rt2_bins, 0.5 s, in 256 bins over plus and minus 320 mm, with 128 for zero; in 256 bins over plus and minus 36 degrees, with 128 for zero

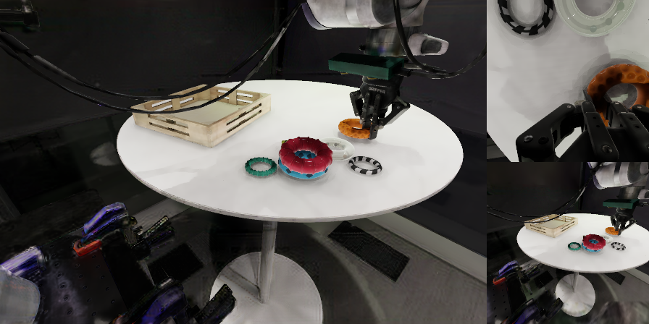R 728 -126 21, 1 -1 -100, 26 97 -1, 16. Camera 163 -321 262, 56 65 -52, 75 -67 -2

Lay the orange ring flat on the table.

0 128 128 128 128 128 128 254
